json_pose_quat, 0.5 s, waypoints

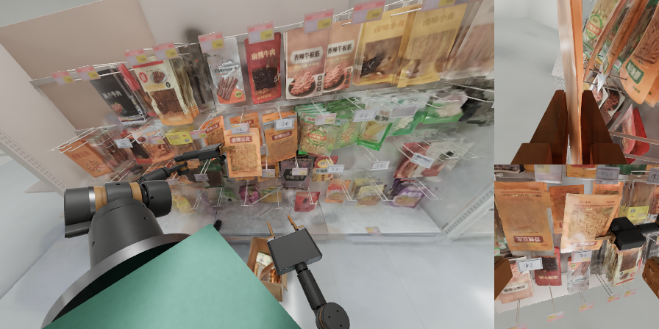R 378 270 799, 45 89 5, -89 46 -1, 72. L 478 638 927, 73 -68 7, 65 66 -37, 4. Base. Head 49 43. Camera 126 40 1356, 45 64 -62, 73 -66 -16
{"right": {"position": [0.378, 0.270, 0.799], "rotation": [0.618, -0.362, 0.588, 0.376], "gripper": 0.072}, "left": {"position": [0.478, 0.638, 0.927], "rotation": [0.620, 0.123, 0.670, -0.391], "gripper": 0.004}, "base": [0.000, 0.000, 0.000], "head": [0.851, 0.751]}

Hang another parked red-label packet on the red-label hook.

{"right": {"rotation": [0.619, -0.362, 0.587, 0.376]}, "left": {"position": [0.490, 0.650, 0.939], "rotation": [0.621, 0.122, 0.670, -0.388], "gripper": 0.001}, "head": [0.849, 0.752]}
